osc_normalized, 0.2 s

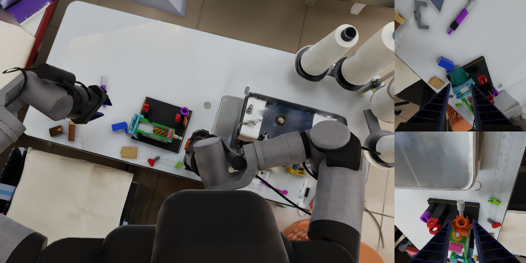R 295 22 101, 30 14 -94, -91 33 -24, 37. L 397 275 167, 17 -21 -96, 71 -65 26, 37. Camera 145 -1 1159, 18 0 -98, 0 -100 0

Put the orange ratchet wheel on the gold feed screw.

[0.019, 0.012, -0.013, -0.003, -0.004, 0.004, 1.00, 0.000, 0.000, 0.000, 0.000, 0.000, 0.000, 0.26]
